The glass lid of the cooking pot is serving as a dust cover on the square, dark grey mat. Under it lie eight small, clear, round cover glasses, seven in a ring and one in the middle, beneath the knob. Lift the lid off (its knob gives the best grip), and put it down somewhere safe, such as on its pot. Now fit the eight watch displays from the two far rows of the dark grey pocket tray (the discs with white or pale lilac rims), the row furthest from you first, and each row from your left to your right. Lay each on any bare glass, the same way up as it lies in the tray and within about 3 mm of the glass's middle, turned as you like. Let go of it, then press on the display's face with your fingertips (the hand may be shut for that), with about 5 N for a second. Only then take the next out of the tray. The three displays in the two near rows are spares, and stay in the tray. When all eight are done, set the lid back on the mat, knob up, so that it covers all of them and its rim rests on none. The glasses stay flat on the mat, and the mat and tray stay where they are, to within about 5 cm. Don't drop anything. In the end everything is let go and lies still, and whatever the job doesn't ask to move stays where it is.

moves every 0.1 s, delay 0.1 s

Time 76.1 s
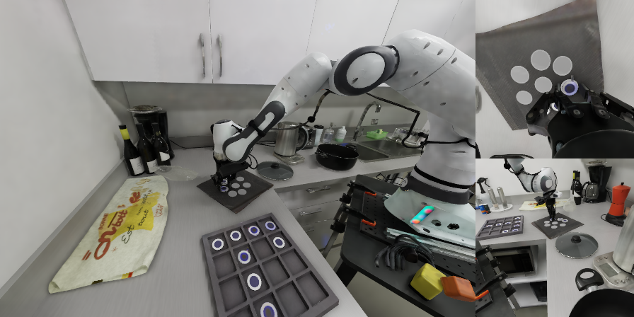C528 R480628400501600500415501447050e573497368

R498492500
R498490500
R498490500
R498492500500500501460
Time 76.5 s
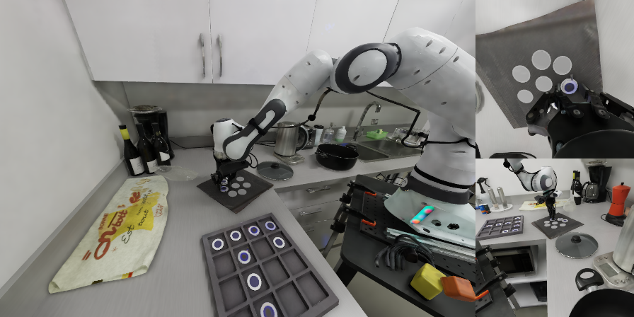C528 R480626400500600500415501447050e573496368

R498494501500500500460
R498497501500500500460
R499500500500500500464
R499504500500500500473
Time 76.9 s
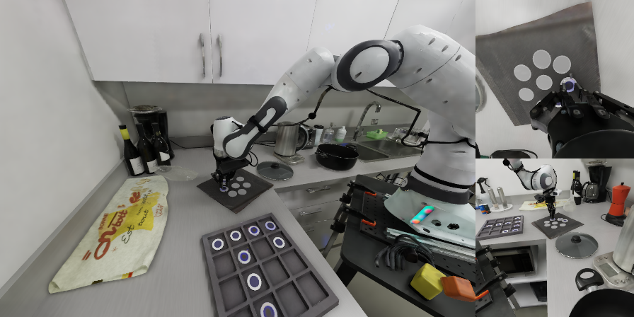C528 R479624400500600500415500447022e574494368

R499507500500500500483
R498509501500500501493
R497510501
R496511501
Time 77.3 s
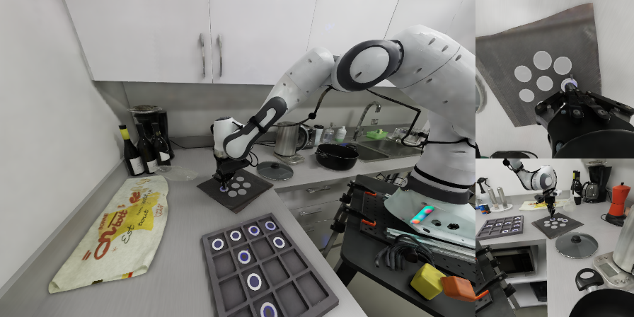C528 R480625400501600500415501447000e574494368

R495513502
R494512502
R493511502
R492509503
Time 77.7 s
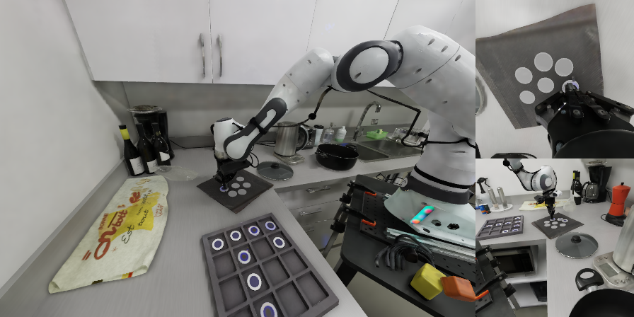C528 R481626400502600500415501447000e573495368

R491508503
R491507503
R492506503
R493506502
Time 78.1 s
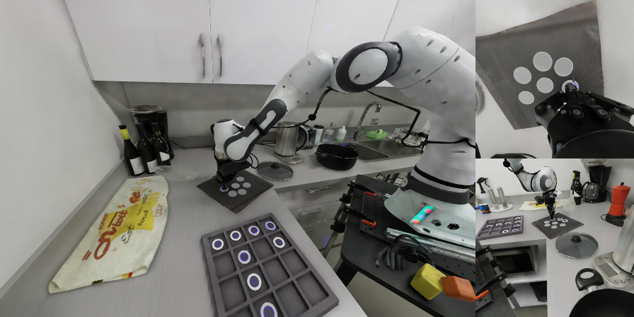C528 R480627400500600500415500447000e573496368

R495506501
R497506500
R499505500
R500505499
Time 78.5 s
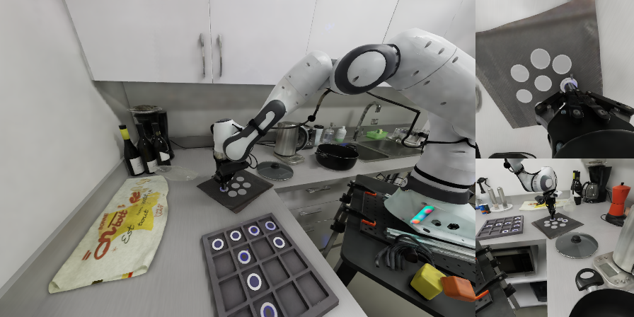C528 R479627400500600500415500447000e573496368

R500505499
R501505499
R501505499
R501505499
R501505499
R501505499
R501505499
R500500500
R499494501
R499492501
R500490501
R500491500499499499540
R500492500499499499540
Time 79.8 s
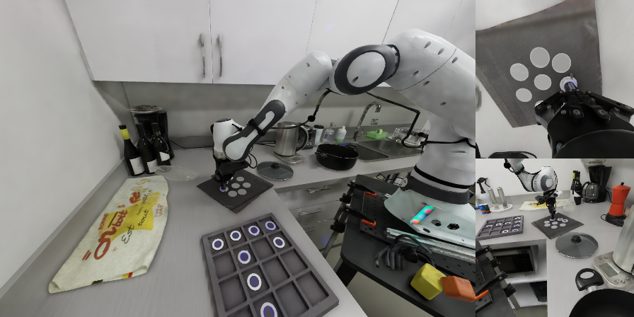C528 R478626401499600501415499448003e573497368

R500494499499499499540
R501496499499499499538
R502497498499499498528
R502497498499499498519
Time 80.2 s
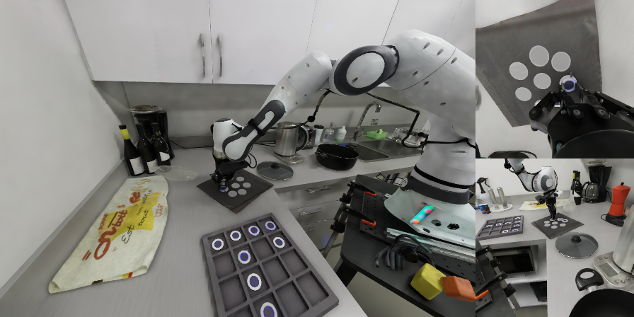C528 R478626401499600501415499448036e573497368

R501497498499499499509
R501497498
R501497498
R501498498
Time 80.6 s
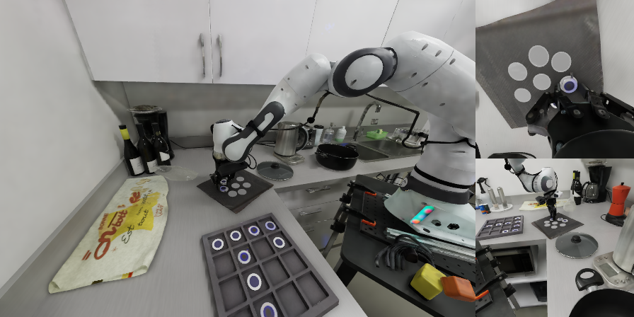C528 R478628401499600501415499448050e573498368

R501498498
R501497498
R501497498
R501497498
R501497498
R501497498
R501497498
R501497498
R501497498
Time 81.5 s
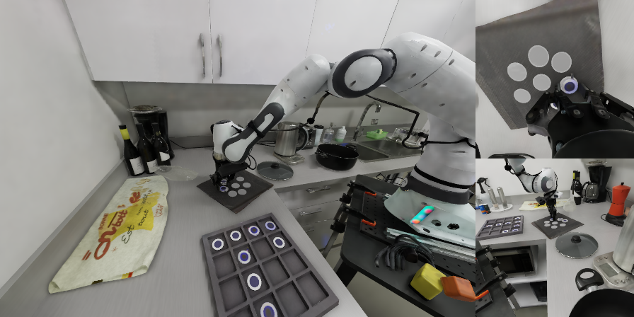C528 R478628401499600501415499447050e573499368

R501497498
R501497498
R501497499
R501497499
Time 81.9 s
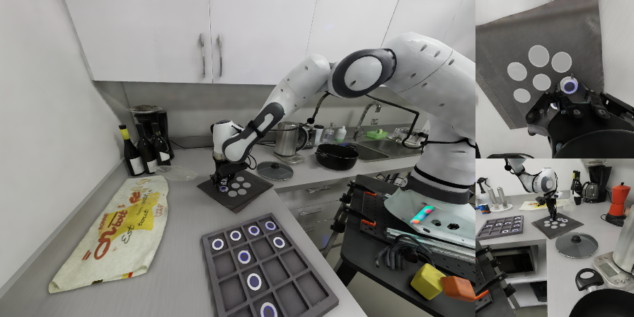C528 R478628401499600500415499447050e573499369

R501497499
R502497500
R502498500
R502498500
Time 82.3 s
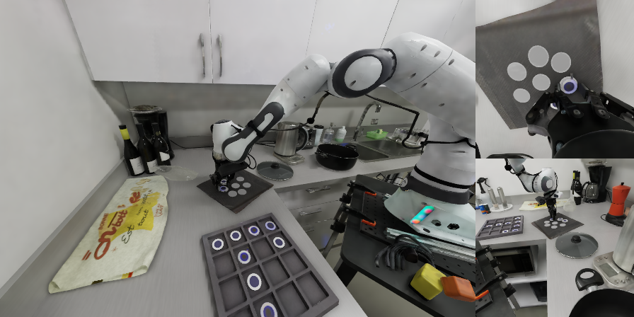C528 R478628401499600500415499447050e573499369

R501498500
R501498500
R501498500
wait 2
R501498499
R501498499
hold
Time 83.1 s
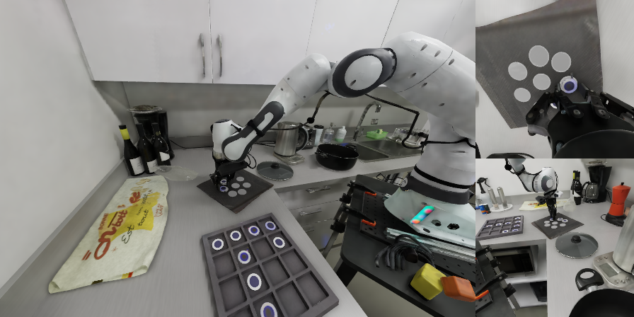C528 R478627401499600500415500447050e573498369

R502500499
R502501499
R502502499
R502501499
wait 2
R500501499
R500502499
hold
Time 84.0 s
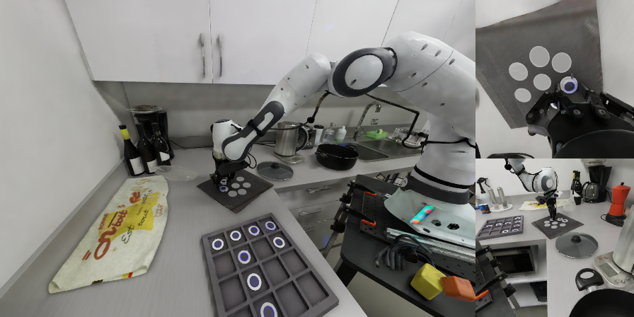C528 R478627401500600500415500447050e573498369

R500500500
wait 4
R499501500500500500460
R499501500500500500460
R499501500500500500460
R499501500500500500464
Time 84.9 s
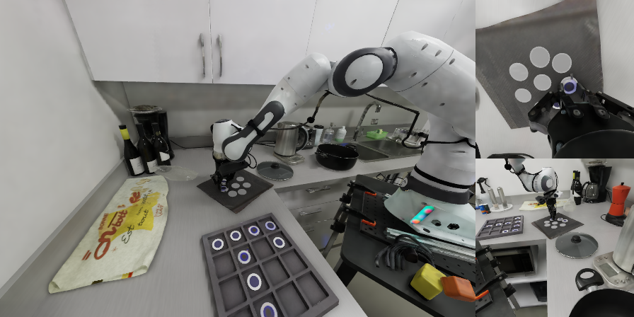C528 R478627401500600500415500447037e573498369

R499501500500500500465
R499501500500500500465
R500498499500500500465
R502494499
R503492498
R504490498
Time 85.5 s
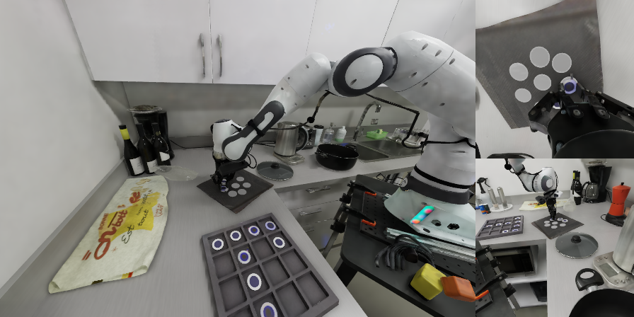C528 R478627401500600500415500447036e573497369

R504490498
R504491498
R504493498
R503495498
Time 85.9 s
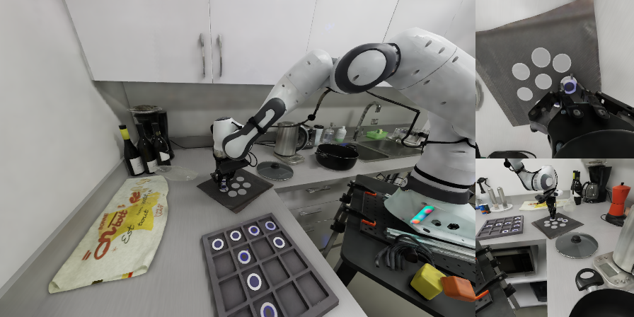C528 R479625401500600500415500447036e573496368

R503497498
R502498498
R502498499
R501498499
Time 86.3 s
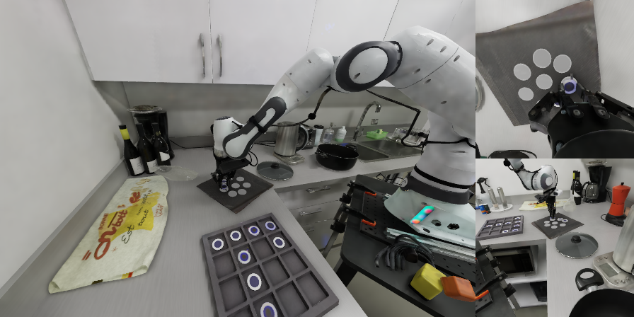C528 R479624401500600500415500447036e574495368

R500498499
hold
hold
hold
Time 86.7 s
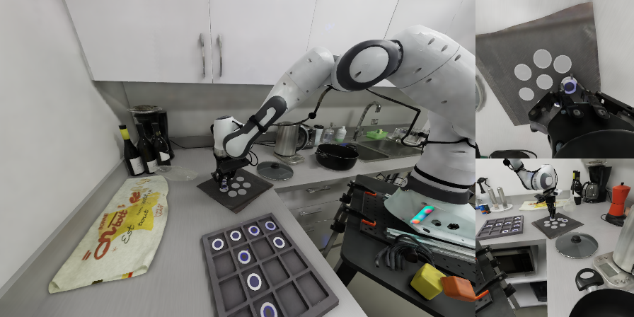C528 R479624401500600500415500447036e574494368

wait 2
R498503500
R496505500
R496506501
R496508501
R496510501
R497512501
R497512501
R497512501
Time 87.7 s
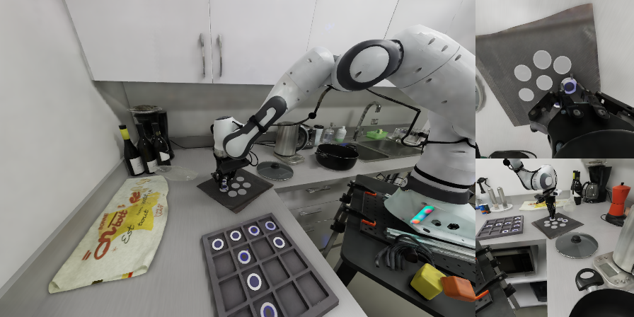C528 R480625400501600499415500447036e574494368

R496511502
R496510502
R495509502
R495508502
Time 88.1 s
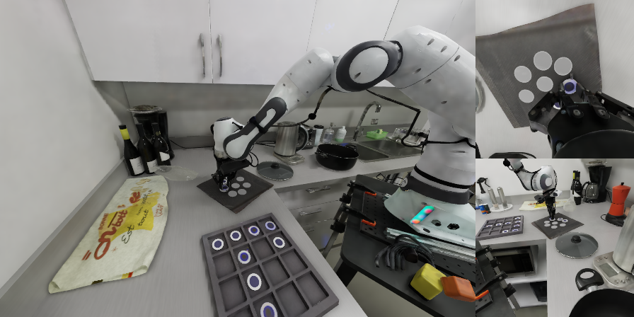C528 R480625400501600499415500447036e574495368

R495508502
R495508502
R495507502
R495505502
R495503502
R495500502
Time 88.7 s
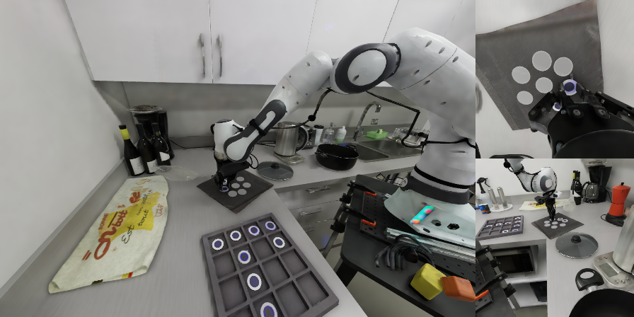C528 R480627400500600500415500447036e573496368

R497500502
hold
hold
hold
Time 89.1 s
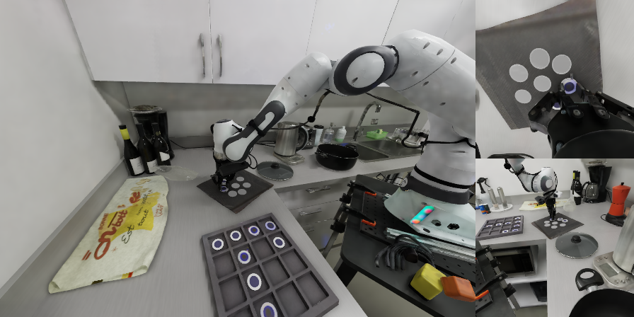C528 R479627400499600500415499447036e573497368

hold
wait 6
R502499500500501499514
R502499500500501499514
R501499500500500500514
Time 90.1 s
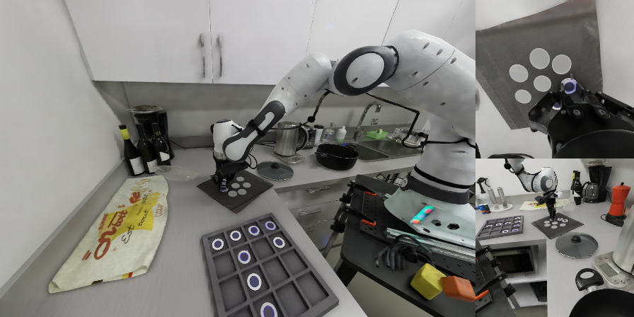C528 R479627400500600500415500447042e573497368

R500498500500500500508
R500495500
R500493500
R500491500
R500488500
R500488500500500500460
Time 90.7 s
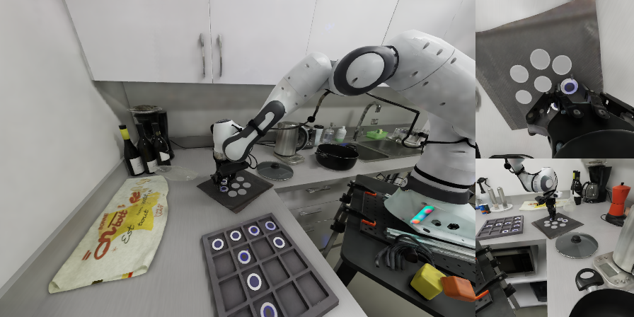C528 R479627400500600500415500447050e573497368

R500487500500500500460
R501490500500500500460
R501492500500500500464
R502497499500500500474
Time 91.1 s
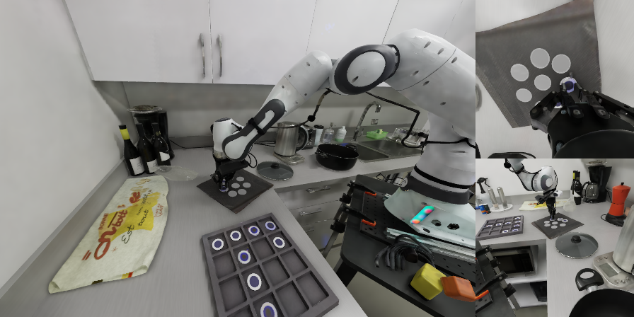C528 R478626400500600500415500447017e573497368

R502500499500500500484
R502502499500500500494
R502504499
R502506499
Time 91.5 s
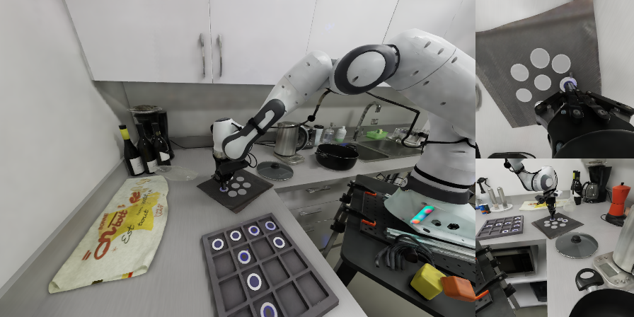C528 R478626400500600500415500447000e573497368

R502507500
R501506500
R501506500
R501506500
R501506500
R501506500
R501506500
R501506500
R501506500
R500505500
R500505500
R500505500
R500505500
R500505500
R500505500
R500505500
R502499499
R504493499
R505483498
R506474498
R506461490500498500536
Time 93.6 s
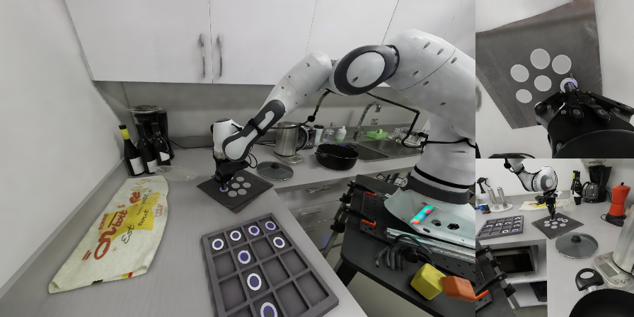C528 R479627400500600500415500447001e573496368

R505448482500496500536
R504451455500489500533
R504460430500482500524
R507472411500477499514
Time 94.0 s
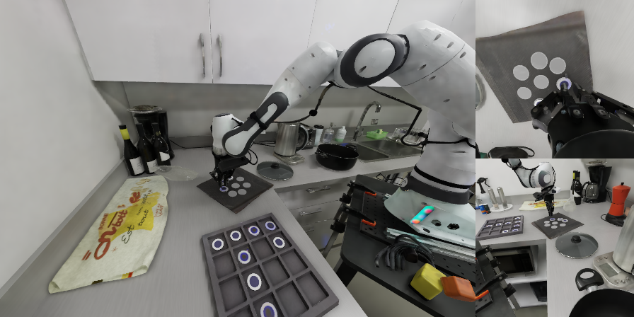C528 R478620395499600499417499444027e574491366

R508480405501474499505
R507483407502473500500
R506484412502473501500
R505483415502473501500
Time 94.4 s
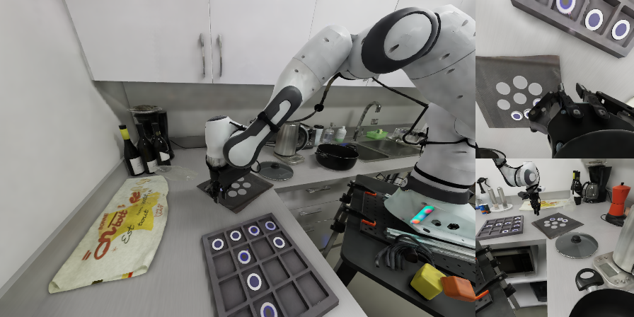C528 R478618366501600498431499428036e574486356

R503482417502472502500
R502482424502473502500
R502483431501473502500
R502489449501479502500
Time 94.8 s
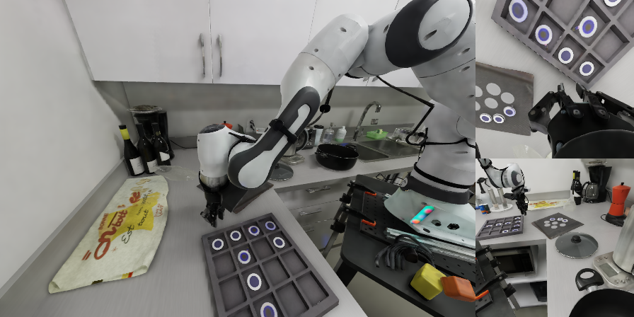C528 R478619336501600499453499412036e573484346

R503496464501484502500
R503502481502489502500
R501508490501493502500
R500508496501495502500
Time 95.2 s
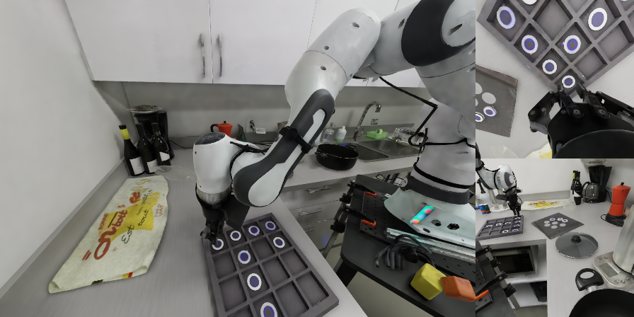C528 R480621326502600499462500408036e572485342

R498507499501496502500
R496502501501496502500
R495498501501496503500
R494495502501496503500
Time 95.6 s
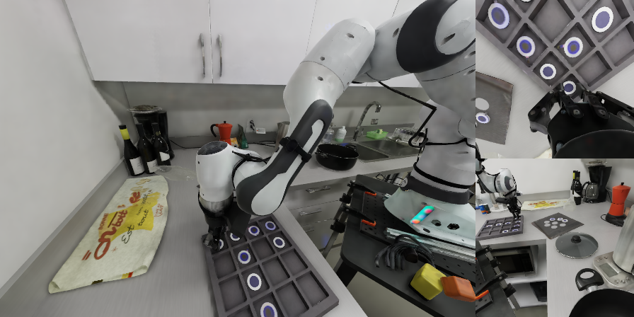C528 R481625325502600498462499407036e571487342

R494493502502496502500
R495492502502496502500
R494491502502496502500
R494491502502496502500
R494491502501496502500
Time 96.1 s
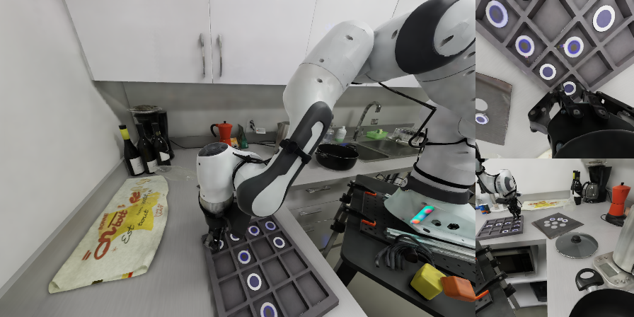C528 R481626326502600499463500407036e571488342

R495491502501497502500
R496492501
R498493501
R500494500
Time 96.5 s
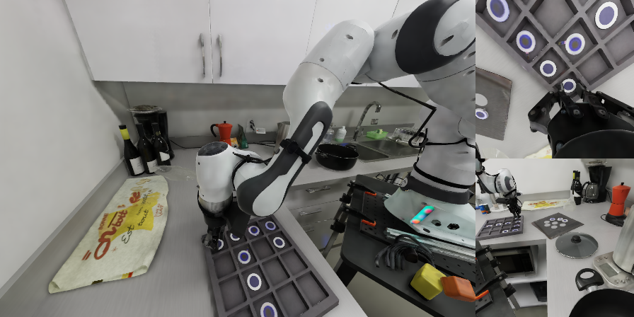C528 R479625326500600500465500406036e571488342

R501495500
R502497500
R503499500
R504500500
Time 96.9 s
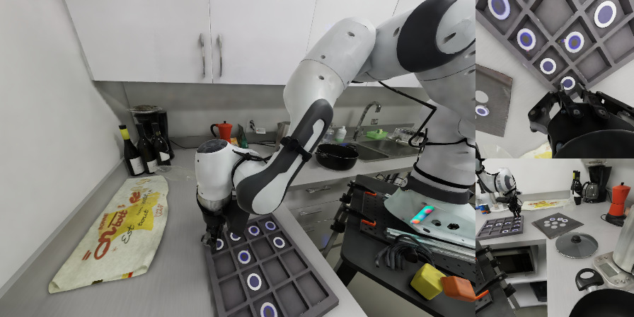C528 R478623326499600500466500406036e572487342

R504501500
R504501500
R503500500
R502499500
hold
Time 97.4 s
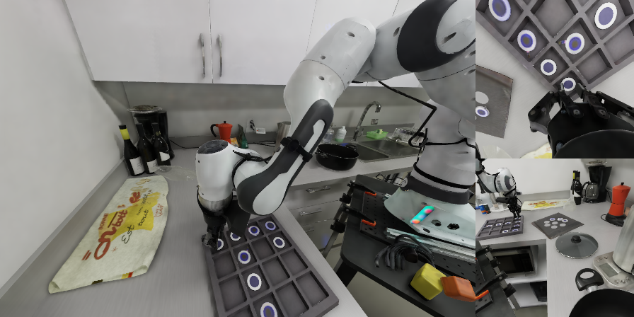C528 R479624326500600500466500406036e572487342

hold
hold
hold
hold
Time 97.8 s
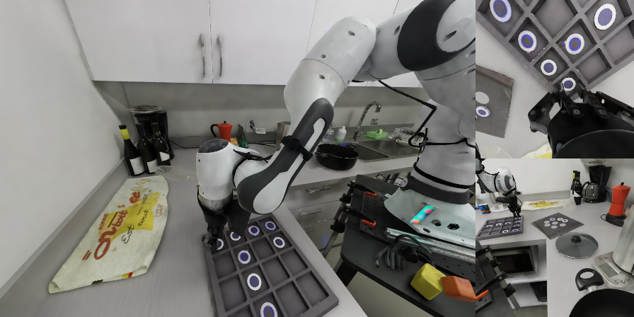C528 R480623326500600500466500406036e572487342

hold
R498504499
R496507499
R496508499
R496509499
R497509499
R497508499
R497508499
R497508499
R497508499
R496507499
R495505499500500500512
R494503499500500501512
R494503499500500501509
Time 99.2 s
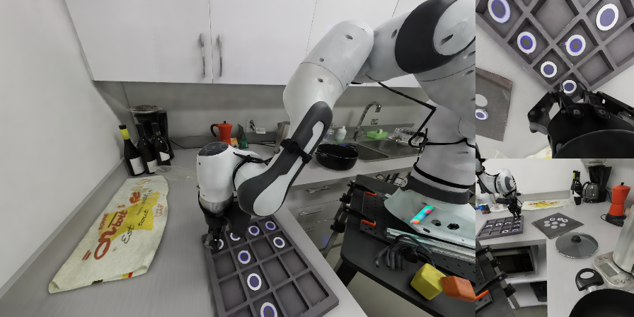C528 R480625326501600500466500406043e571488342

R496503500
R498504500
R499505500
R499504500
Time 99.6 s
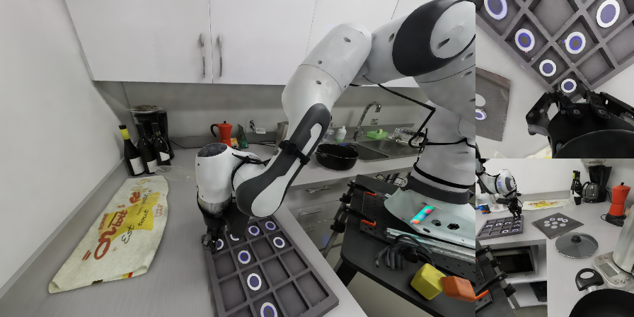C528 R479626326500600500465500406048e571489342

R499503500
R499502500
R499502500
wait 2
R499501500500500500460
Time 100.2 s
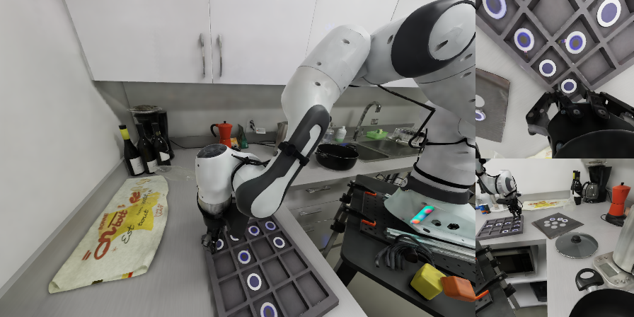C528 R479627326500600499465500406048e571489342

R499501500500500500460
R499501500500500500460
R501502501500500500465
R501502501500500500465
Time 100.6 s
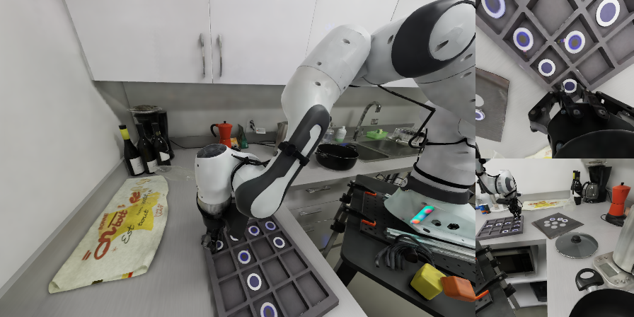C528 R479626325500600499466499406036e571489342

R501502501500500500465
R501502501
R501502501
R501502501
R501502501
R504496501
R506490502
R507478502
R508466502
R512457521
R516450539
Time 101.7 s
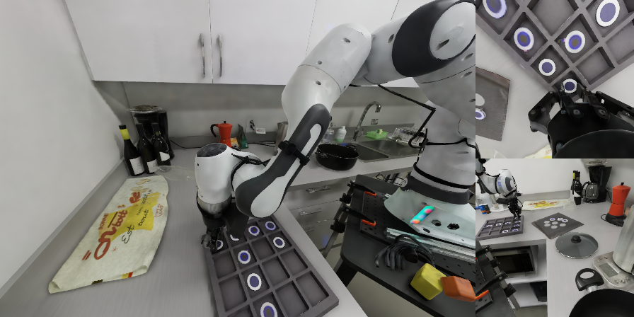C528 R479625326500600500466500406036e571488343

R523456564
R529466580
R534476588
R534482587
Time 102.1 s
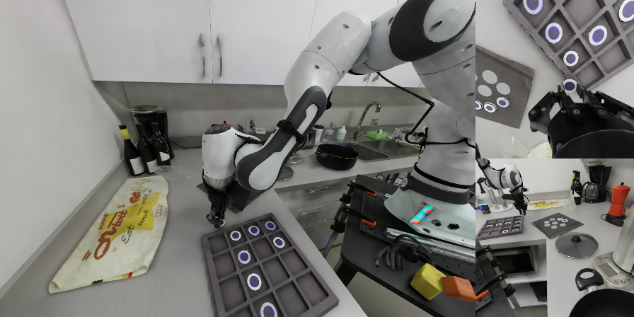C528 R481618349500600501466501406036e575481352

R533485583
R531484580
R529483578
R527483578
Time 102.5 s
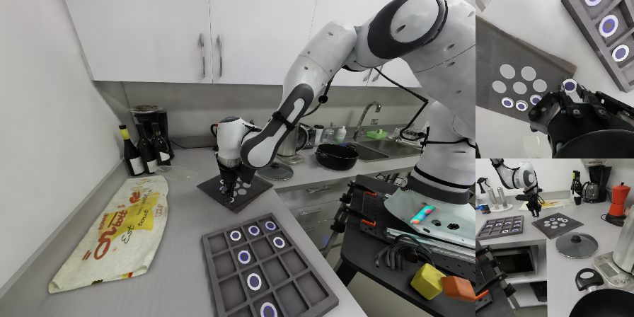C528 R489618377500600501466501406036e579479364

R525483578
R524483579
R521483576
R517484574
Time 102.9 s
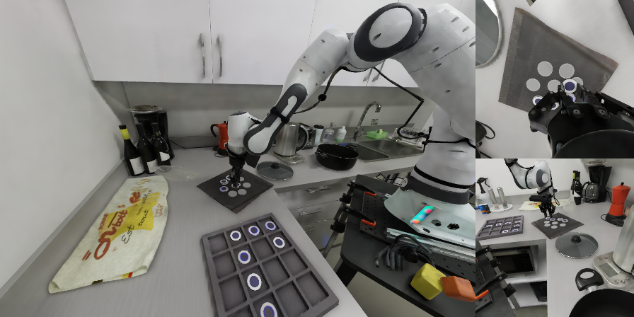C528 R496618401500600501466501406036e583480373

R512492558
R508502544
R503510524
R499514511
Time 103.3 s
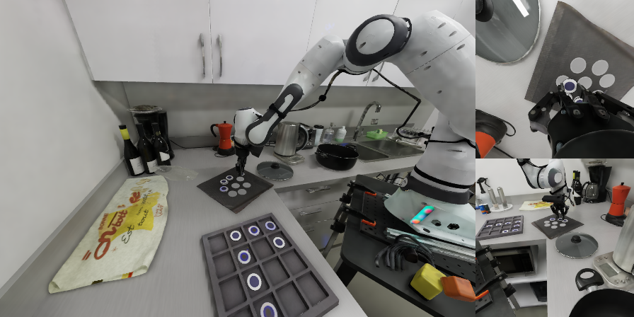C528 R501619423499600502466502406036e586482382

R496512501
R494508498
R494502498
R494499498
